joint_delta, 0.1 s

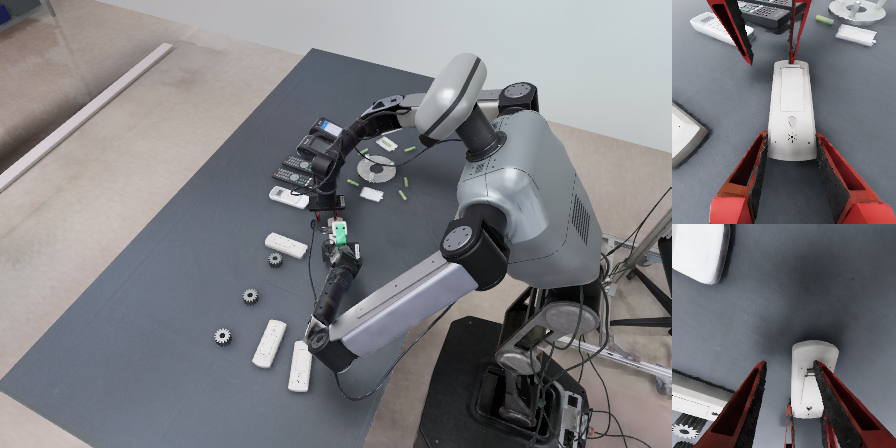R joints 21 169 -92 -22 -86 141, 441 -43 38, 1 -2 -100, -87 -48 0, 45. L joints 2 144 -63 73 40 -38, 370 26 13, 38 -67 -64, -87 -49 -1, 49. Camera 25 835 1167, 26 -59 -76, -91 -40 0

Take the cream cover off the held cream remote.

R507494505515508495501 L500500500500500500457
